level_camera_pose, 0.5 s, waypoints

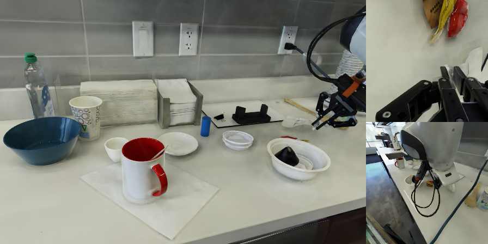R 449 336 697, -36 88 31, -62 -48 62, 11. Camera 401, 3 45 89, 100 -6 0
R612584424464588531438452562011

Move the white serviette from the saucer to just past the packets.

R624593414467588533437453562000
